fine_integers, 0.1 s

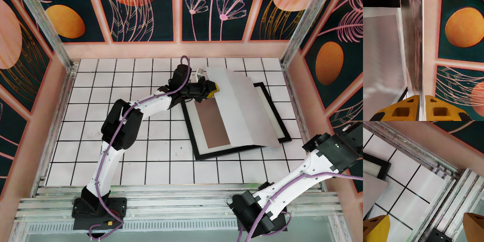R 101 -462 244, 29 -42 -86, -82 -57 0, 67. L 438 -163 157, 18 -95 -27, 3 -27 96, 2. Camera -165 1 948, 50 -1 -87, -2 -100 0
10060,-46181,24445,24877,-13120,6915,6715,43821,-16270,15703,18448,1550,1418,162

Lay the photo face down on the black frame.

10056,-46176,24440,24879,-13121,6911,6750,43489,-13659,10424,20409,2109,1087,0
